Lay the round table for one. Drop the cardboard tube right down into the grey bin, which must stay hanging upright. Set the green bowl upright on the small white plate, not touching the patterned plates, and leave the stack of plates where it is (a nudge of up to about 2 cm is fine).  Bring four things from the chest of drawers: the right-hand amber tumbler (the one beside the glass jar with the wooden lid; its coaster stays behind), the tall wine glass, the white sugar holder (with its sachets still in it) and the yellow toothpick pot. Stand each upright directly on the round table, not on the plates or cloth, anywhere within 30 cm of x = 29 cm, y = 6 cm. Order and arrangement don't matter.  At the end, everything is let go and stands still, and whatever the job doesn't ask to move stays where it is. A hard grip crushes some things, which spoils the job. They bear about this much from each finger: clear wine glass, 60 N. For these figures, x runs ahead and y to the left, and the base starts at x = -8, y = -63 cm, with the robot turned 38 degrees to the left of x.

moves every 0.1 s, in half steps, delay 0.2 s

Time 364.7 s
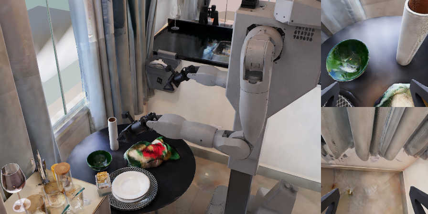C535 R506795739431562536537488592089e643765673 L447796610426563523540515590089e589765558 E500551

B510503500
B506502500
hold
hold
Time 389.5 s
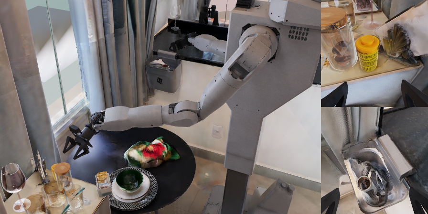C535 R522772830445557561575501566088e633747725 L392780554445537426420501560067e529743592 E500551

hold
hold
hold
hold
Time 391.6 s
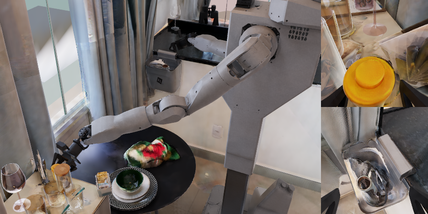C535 R522772830445557561575501567088e633747725 L381789534445538425420501559062e511729584 E500551

L496496502500500500492
L498496501500500500492
L498496501500500500492
L500498500500500500492
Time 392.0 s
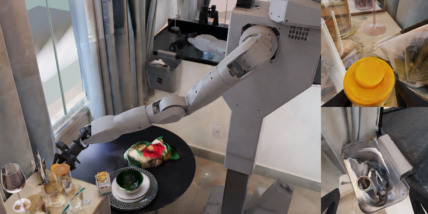C535 R522772830445557561575501567088e633747725 L381789534445538426420501560050e511729584 E500551

L500502500500500500492
L501502502500500500492
L500500500500500500495
L500498500500500500495
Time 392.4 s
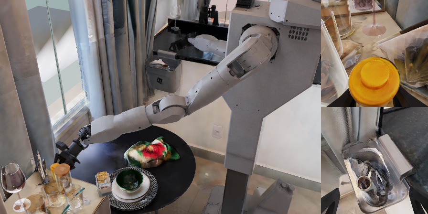C535 R522772830445557561575501567088e633747725 L381789534445538426420501560042e511729584 E500551

L496480506500500500506
L495462513
L493440510
L497436512
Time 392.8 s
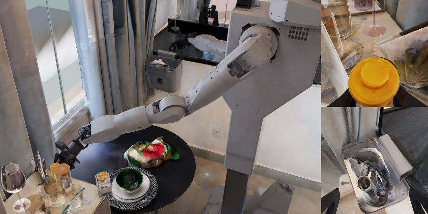C535 R522772830445557561575501567088e633747725 L380786534446539425419501559042e512730585 E500551

L501460506
L503490503e505500515
L505508502e500496511
L502508505
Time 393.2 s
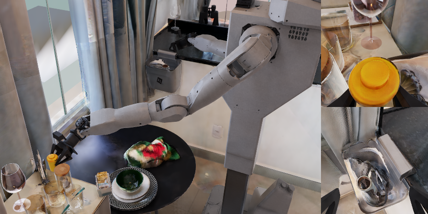C535 R522772830445557561575501567088e633747725 L379776535445537425420501559042e514731588 E500551

L498500510
L498498505
hold
hold
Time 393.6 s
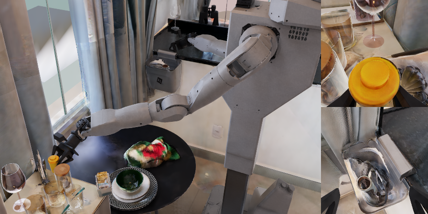C535 R522772830445557561575501567088e633747725 L380778535446538425419501559042e514731588 E500551

hold
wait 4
L506496519500510500500
L513494538500520500500
L531508567500532500500
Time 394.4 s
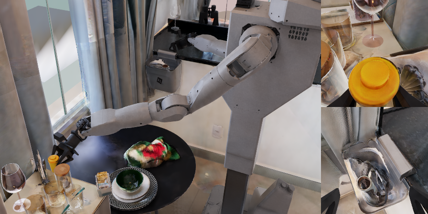C535 R522772830445557561575501567088e633747725 L379777536445538426420501560042e516732589 E500551

L544534592499540498500
L556566609499544498500
L559584611498546496500
L557598602498544496500
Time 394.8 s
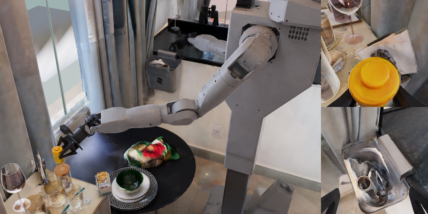C535 R522772830445557561575501567088e633747725 L382776550428537441437499577042e528742593 E500551

L553602592499540498500
L547604584499536498500e558538463
L543604581499534498500e545530458
L537606571497532499500
